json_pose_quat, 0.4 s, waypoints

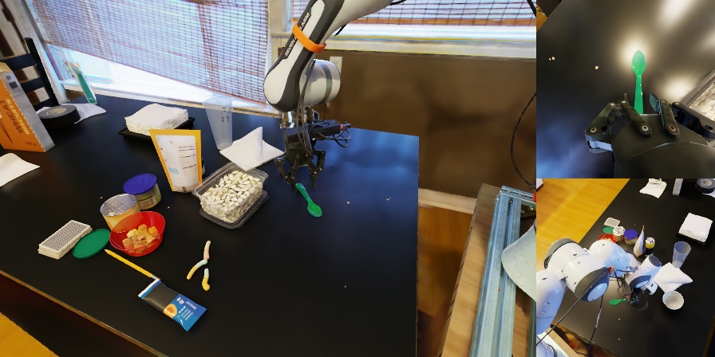R 510 -47 27, -28 21 -94, 61 79 -1, 52. Camera 201 499 515, 50 -63 -59, -80 -60 -5
{"arm": {"position": [0.510, -0.047, 0.027], "rotation": [0.171, -0.317, -0.931, -0.053], "gripper": 0.052}}

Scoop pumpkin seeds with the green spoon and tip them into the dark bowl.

{"arm": {"position": [0.515, -0.048, 0.009], "rotation": [0.161, -0.317, -0.933, -0.053]}}
